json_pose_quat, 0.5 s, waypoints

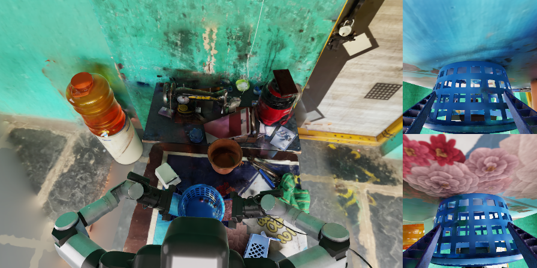R 292 -115 64, 5 71 -70, -100 8 0, 102. L 303 78 65, -7 -69 -72, 100 -10 0, 103. Camera 25 -50 1274, 50 3 -87, 4 -100 -1
{"right": {"position": [0.292, -0.115, 0.064], "rotation": [0.282, -0.627, 0.678, 0.261], "gripper": 0.102}, "left": {"position": [0.303, 0.078, 0.065], "rotation": [0.252, 0.685, 0.623, -0.280], "gripper": 0.103}}

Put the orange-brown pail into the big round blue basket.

{"right": {"position": [0.311, -0.169, 0.134], "rotation": [0.246, -0.655, 0.686, 0.200], "gripper": 0.103}, "left": {"position": [0.336, 0.134, 0.108], "rotation": [0.183, 0.787, 0.559, -0.184]}}
